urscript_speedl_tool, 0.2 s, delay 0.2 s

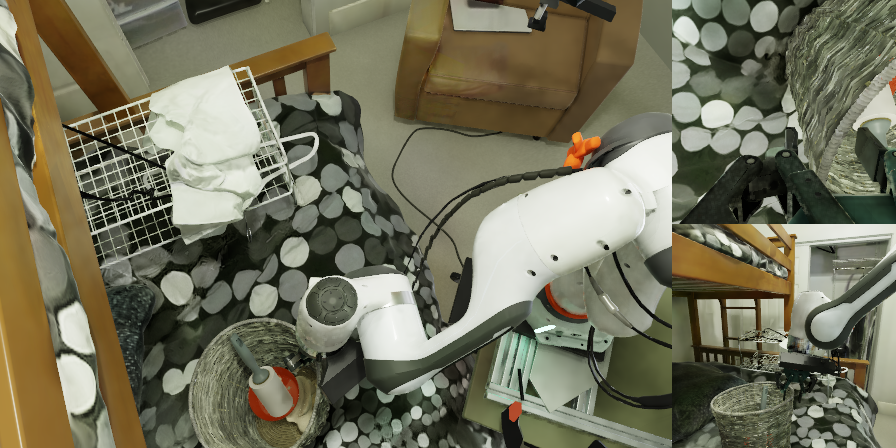R -43 1014 126, -11 99 -8, -77 -13 -62, 48. Camera 1291, 0 93 36, 100 0 0

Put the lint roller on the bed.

speedl(in_tool([-0.005, 0.003, -0.048, 0.00, 0.00, 0.00]), a=5)
rq_move(116)
